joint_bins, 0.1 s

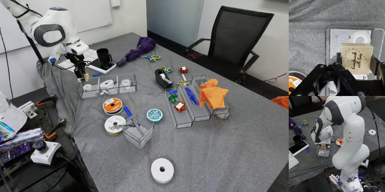R joints 2 2 7 -159 1 161 34, 379 70 111, 0 2 -100, 45 89 2, 50. Camera 251 -713 606, 41 61 -68, 81 -59 -4

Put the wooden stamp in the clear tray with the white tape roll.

129 128 129 128 128 128 130 27
